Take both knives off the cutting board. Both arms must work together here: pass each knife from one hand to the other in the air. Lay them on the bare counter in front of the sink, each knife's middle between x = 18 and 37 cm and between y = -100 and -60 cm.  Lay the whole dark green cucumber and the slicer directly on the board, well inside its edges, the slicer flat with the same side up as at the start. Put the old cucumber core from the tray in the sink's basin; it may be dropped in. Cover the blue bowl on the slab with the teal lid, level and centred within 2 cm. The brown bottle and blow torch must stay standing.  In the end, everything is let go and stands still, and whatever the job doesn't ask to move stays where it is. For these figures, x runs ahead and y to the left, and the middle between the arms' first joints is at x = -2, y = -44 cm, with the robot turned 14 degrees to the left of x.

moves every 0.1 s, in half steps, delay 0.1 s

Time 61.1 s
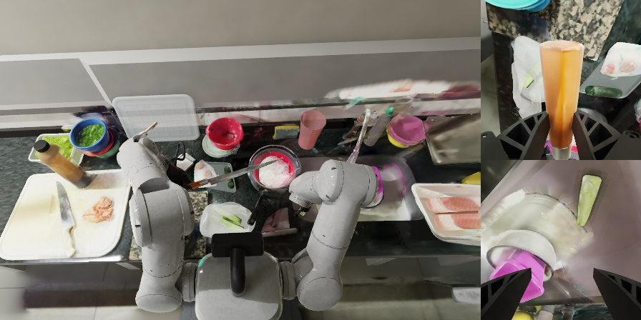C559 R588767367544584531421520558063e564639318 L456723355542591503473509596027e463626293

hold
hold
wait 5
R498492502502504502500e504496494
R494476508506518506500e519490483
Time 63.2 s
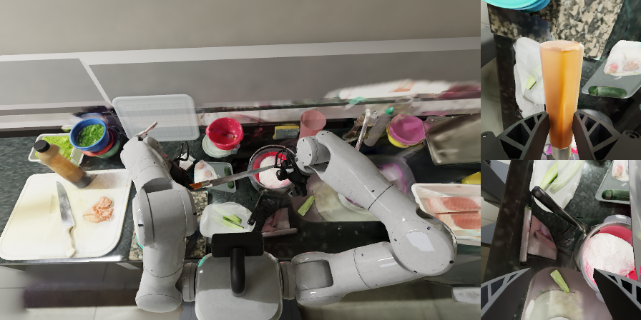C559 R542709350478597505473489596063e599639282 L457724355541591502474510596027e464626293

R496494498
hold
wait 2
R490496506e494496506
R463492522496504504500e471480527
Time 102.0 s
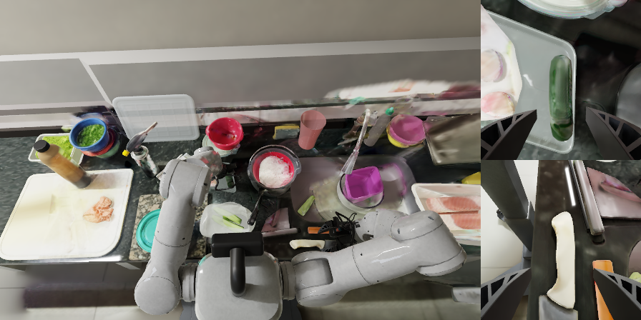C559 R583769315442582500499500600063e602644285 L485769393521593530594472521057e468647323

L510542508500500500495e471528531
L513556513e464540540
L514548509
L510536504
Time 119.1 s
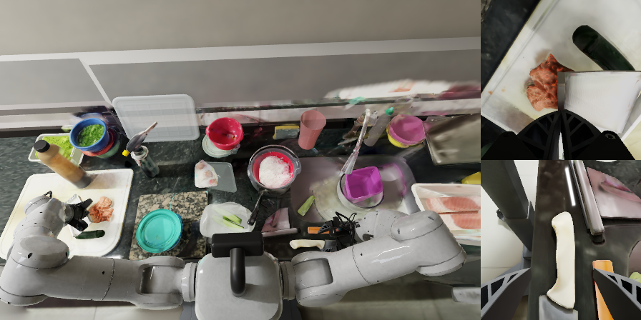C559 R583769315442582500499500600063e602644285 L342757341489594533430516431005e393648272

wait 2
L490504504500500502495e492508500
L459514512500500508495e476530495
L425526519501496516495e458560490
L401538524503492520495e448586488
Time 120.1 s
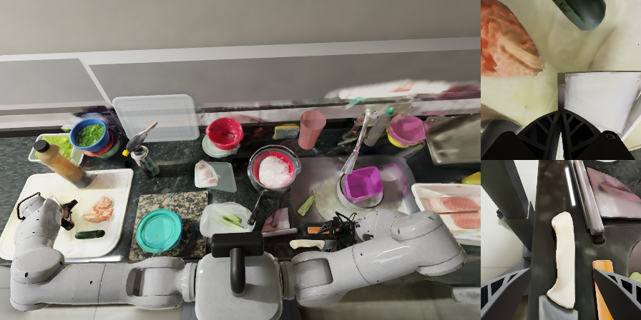C559 R583769315442582500499500600063e602644285 L310769343465589528437500422005e380672270

L462536498500488506495e488558503
L488516503e496524502
L498502504
hold
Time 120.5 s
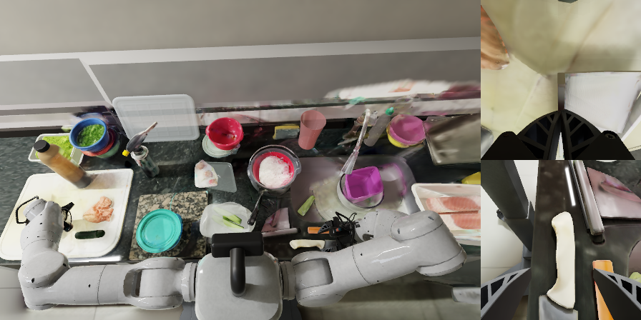C559 R583769315442582500499500600063e602644285 L306774342461588526441498419005e378681270

hold
hold
L500510500
L500518500
L500524500
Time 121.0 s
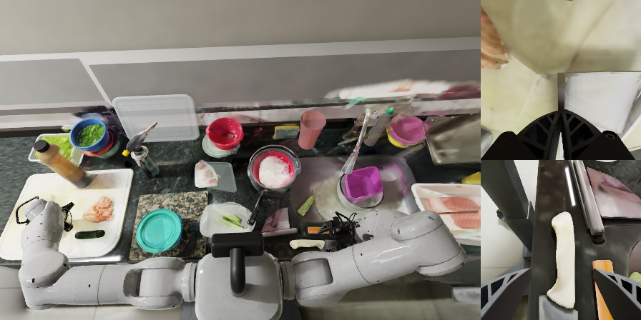C559 R583769315442582500499500600063e602644285 L306776342461588526441498419005e378682270

L500524500
L502518500
L502510500
L500506500
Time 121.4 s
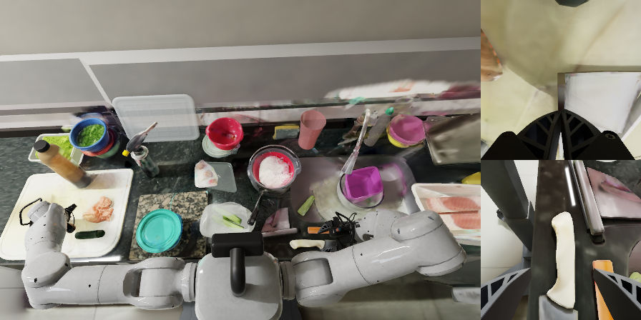C559 R583769315442582500499500600063e602644285 L306779342461588526441498419005e378685270

L500504500
L500504500
L500506500
L500504500500500500520
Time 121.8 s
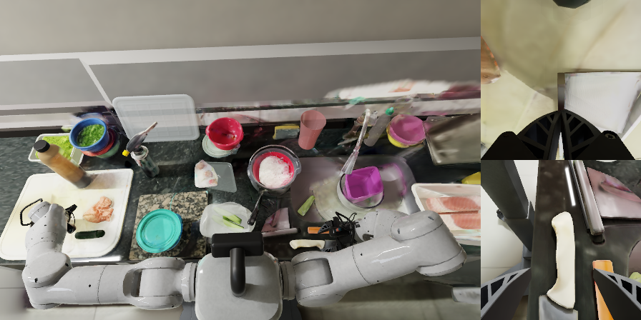C559 R583769315442582500499500600063e602644285 L305780342461588526441498419005e378685270

L502504500500502500520
L502502500500502500514
hold
hold
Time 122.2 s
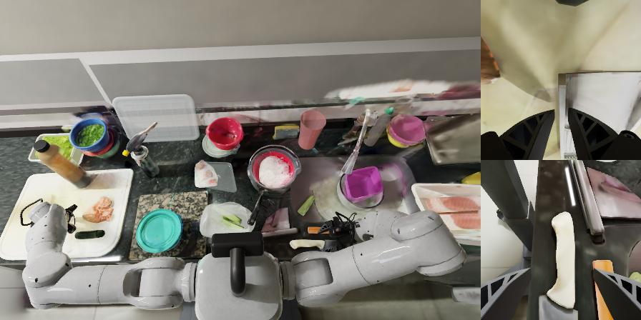C559 R583769315442582500499500600063e602644285 L305780342461588527441498419024e378685270

hold
hold
L500488500500500500515
L500474500500500500515
L498446500500500500508
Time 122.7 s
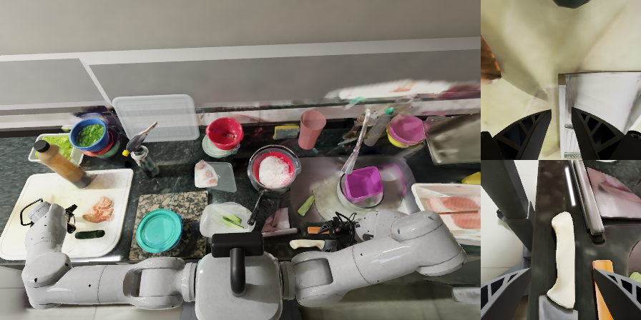C559 R583769315442582500499500600063e602644285 L306778342461588527441498420038e378683270

L498424500
L496432502
L496452502
L500480500
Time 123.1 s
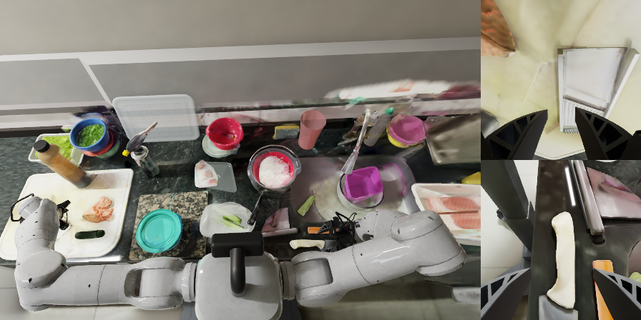C559 R583769315442582500499500600063e602644285 L306766342461588526440498420038e379676269

L500490500
hold
hold
hold
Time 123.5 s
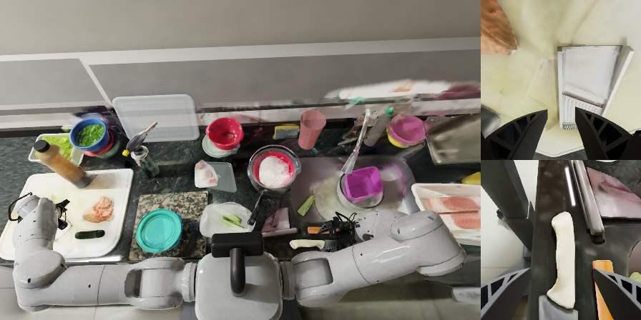C559 R583769315442582500499500600063e602644285 L306765342461588526440498420038e379675269

hold
hold
hold
hold
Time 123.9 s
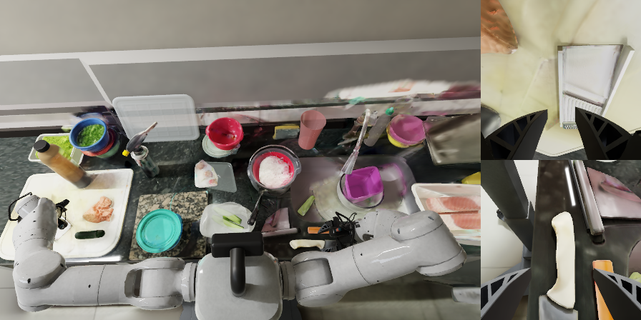C559 R583769315442582500499500600063e602644285 L306765342461588527441498420038e379675269

hold
hold
hold
hold
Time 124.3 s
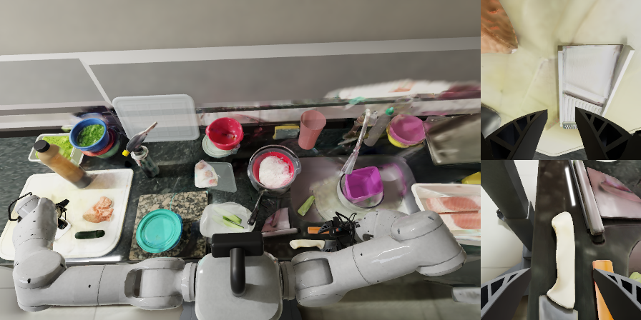C559 R583769315442582500499500600063e602644285 L306765342461588527441498420038e379675269

hold
hold
hold
hold
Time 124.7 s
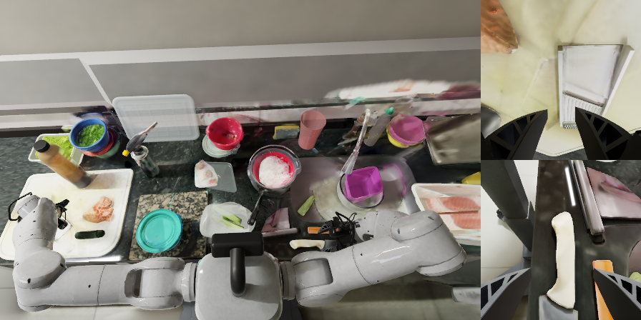C559 R583769315442582500499500600063e602644285 L306765342461588527441498420038e379675269

done
